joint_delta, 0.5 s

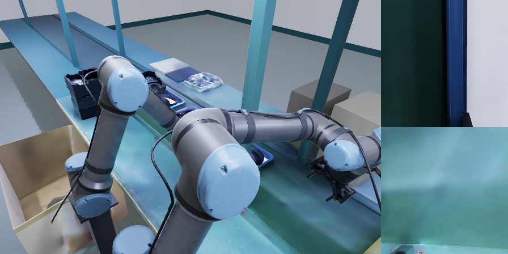R joints -106 -113 -81 -82 112 -10, 594 -415 223, 5 37 -93, -13 -92 -38, 87. L joints -100 -115 -119 -15 92 -100, 569 -7 38, 37 0 -93, 93 1 37, 11. Camera -140 -644 905, 51 65 -56, 79 -62 0

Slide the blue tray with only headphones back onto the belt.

R500500500500500500501 L495504504492502495489
